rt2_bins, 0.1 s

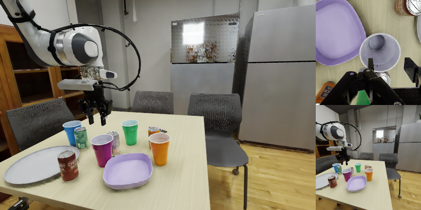R 503 52 197, -2 1 -100, 4 100 1, 51. Camera 1 -323 420, 94 23 -26, 23 -97 -3

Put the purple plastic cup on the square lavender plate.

0 128 128 122 128 127 128 103
